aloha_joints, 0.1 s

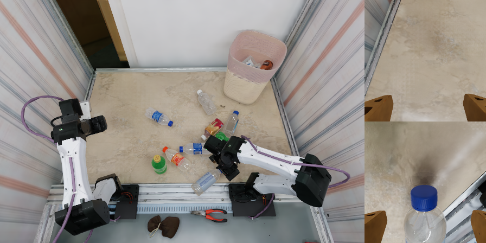R joints 55 67 39 -62 0 106, 94 -175 70, 0 -1 -100, -79 -61 0, 76. L joints 18 56 62 -63 1 -1, 231 377 238, 54 17 -83, 30 -95 0, 63. Camera -166 0 962, 49 0 -87, -1 -100 -1
[0.317, 0.971, 1.086, -1.092, 0.011, -0.011, 0.68, 0.953, 1.171, 0.681, -1.087, -0.003, 1.850, 0.82]

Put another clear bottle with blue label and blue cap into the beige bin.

[0.317, 0.971, 1.086, -1.092, 0.011, -0.011, 0.69, 0.950, 1.225, 0.606, -0.909, -0.005, 1.839, 0.73]
